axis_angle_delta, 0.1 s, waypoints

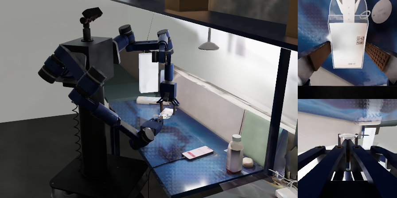R 425 -86 121, 5 100 -2, -100 5 1, 0. L 428 31 109, 0 0 -100, -100 6 0, 68. Camera 935 -1677 843, -32 88 -34, 94 34 0

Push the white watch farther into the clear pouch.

right position: -0.1 2.8 0.2; rotation: 0.88 0.44 0.15 0.4
left position: 0.0 0.1 0.0; rotation: -0.19 0.01 0.98 0.7; gripper: 2.8
